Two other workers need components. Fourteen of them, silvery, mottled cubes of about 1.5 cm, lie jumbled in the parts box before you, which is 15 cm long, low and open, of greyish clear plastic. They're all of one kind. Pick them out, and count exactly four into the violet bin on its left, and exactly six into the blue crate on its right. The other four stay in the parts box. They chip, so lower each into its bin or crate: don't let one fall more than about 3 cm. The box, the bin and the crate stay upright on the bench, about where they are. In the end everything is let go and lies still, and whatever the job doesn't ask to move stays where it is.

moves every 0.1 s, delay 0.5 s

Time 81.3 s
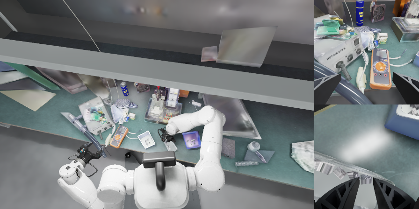C562 R506822340477597489427490568021e563693331 L387772318524559578596499471090e430753218

R500500499500500500493
hold
hold
R501496499
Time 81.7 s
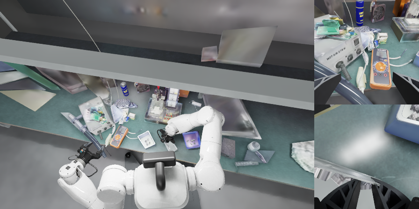C562 R504822339476596489427490568014e562694331 L387772318524559578596499471090e430753218

R502492500
R504486502
R505481503
R509474506
R512470509
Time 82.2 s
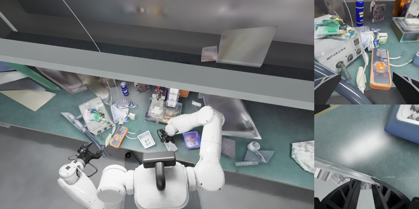C562 R504821338476596489427490568014e563693331 L387772318524559578596499471090e430753218

R511477510
R508486507
R505494503
R502498501
